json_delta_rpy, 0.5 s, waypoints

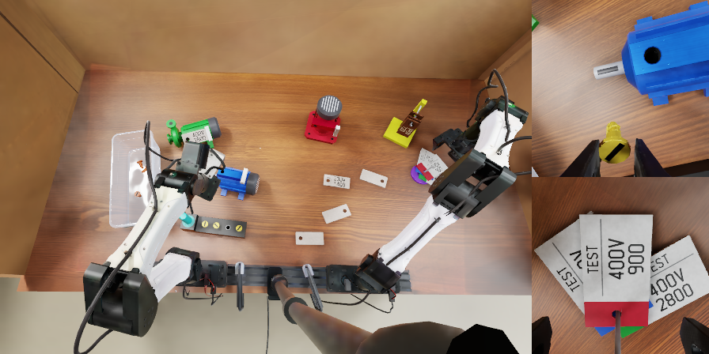R 368 -521 90, 0 1 -100, -85 -53 -1, 79. L 252 222 121, 37 3 -93, -36 -91 -17, 19. Camera -37 23 930, 36 2 -93, 4 -100 -1

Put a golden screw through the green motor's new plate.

{"right": {"position": {"x": 0.2, "y": 0.0, "z": 0.1}, "rotation": {"roll": 0.0, "pitch": -0.1, "yaw": 0.0}}, "left": {"position": {"x": 116.7, "y": 63.6, "z": 6.4}, "rotation": {"roll": -4.7, "pitch": -21.5, "yaw": 20.0}, "grip": 0.15}}
